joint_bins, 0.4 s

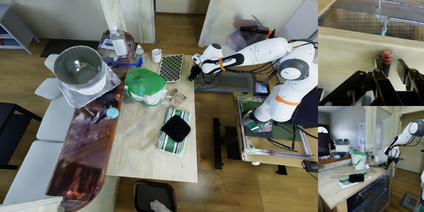R joints -16 10 -14 -129 28 151 -62, 526 -274 17, 31 5 -95, -17 99 0, 30. Camera 706 513 1014, 5 -45 -89, -99 -11 0

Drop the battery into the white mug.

126 128 130 129 127 128 129 87
